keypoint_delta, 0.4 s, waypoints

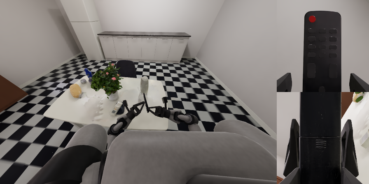R 74 462 293, -96 -10 25, 4 86 51, 36. L 32 445 326, 73 -37 57, -4 -86 -51, 54. Base. Camera 637, 0 71 70, 100 0 0

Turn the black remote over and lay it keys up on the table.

R500500500500506504500495497 L508498504501503503501495498 B500500500
